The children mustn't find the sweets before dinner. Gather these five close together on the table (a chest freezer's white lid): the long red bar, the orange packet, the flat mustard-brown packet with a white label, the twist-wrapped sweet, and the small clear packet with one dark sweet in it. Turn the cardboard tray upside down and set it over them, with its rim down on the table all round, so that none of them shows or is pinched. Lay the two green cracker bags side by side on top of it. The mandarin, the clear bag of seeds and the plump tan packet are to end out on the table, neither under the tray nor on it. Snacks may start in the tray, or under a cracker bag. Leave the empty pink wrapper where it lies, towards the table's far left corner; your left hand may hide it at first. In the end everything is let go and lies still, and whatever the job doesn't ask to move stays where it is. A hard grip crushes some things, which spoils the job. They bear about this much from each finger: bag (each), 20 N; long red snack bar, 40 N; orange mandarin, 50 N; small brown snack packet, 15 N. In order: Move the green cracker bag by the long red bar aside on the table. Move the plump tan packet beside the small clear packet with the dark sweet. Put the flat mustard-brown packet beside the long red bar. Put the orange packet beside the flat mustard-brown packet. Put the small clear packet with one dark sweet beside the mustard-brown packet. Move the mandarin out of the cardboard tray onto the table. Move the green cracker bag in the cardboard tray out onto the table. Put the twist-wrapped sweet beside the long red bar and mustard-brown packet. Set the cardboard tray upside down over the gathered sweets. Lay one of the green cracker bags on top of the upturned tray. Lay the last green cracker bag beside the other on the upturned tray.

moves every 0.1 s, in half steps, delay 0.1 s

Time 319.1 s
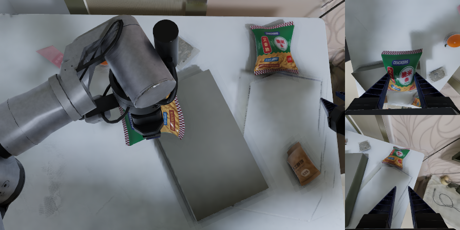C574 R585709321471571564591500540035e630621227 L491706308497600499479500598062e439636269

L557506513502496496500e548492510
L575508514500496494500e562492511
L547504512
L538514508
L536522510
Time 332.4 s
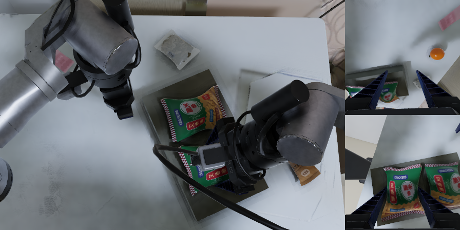C574 R522716284451586488476500597083e607639256 L476709321500600500476500597083e435634268

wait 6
R502462500
R502422500
R536412508
R576428508
R588456510
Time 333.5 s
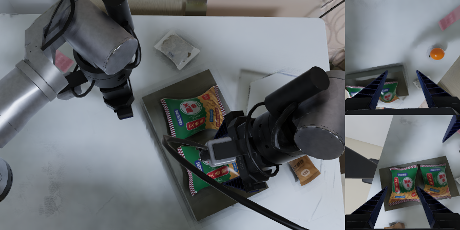C574 R527703284451586488476500597083e611633254 L476709321500600500476500597083e435634268

R574474505
R566484503e530500467
R548488504e519508477
R538486506
R534484504
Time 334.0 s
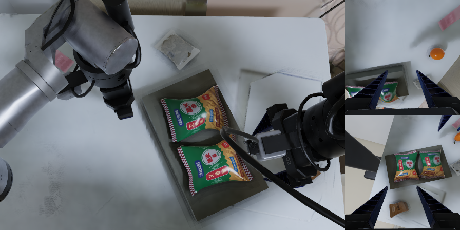C574 R543698285451586488476500597083e619630245 L476709321500600500476500597083e435634268

R534486506
R526488503
R522490503
R516492501e504516494
R516494501e504520496
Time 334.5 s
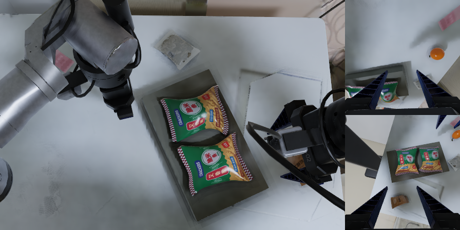C574 R550694286451586488476500597083e622628242 L476709321500600500476500597083e435634268

R510494502
R512494503
R514492501
R510494500
R504498502e498514502
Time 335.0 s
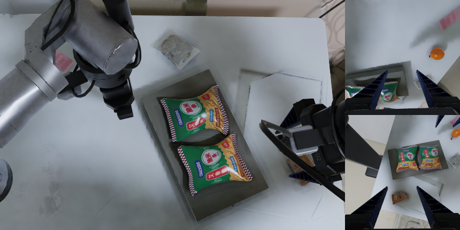C574 R554693286451586488476500597083e623630240 L476709321500600500476500597083e435634268

Re498516504
hold
hold
hold
hold
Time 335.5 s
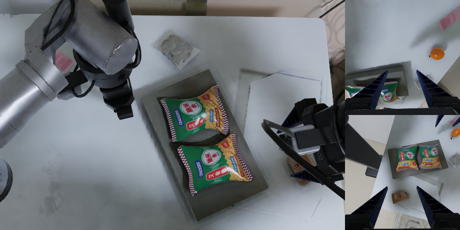C574 R554693286451586488476500597083e623632240 L476709321500600500476500597083e435634268

hold
hold
hold
hold
hold
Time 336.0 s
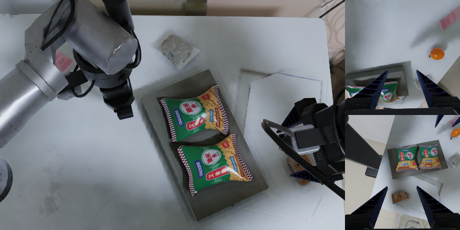C574 R554693286451586488476500597083e623632240 L476709321500600500476500597083e435634268

hold
hold
hold
hold
hold
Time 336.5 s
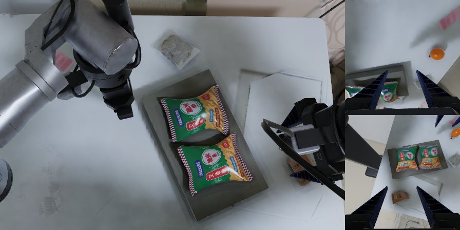C574 R554693286451586488476500597083e623632240 L476709321500600500476500597083e435634268

done
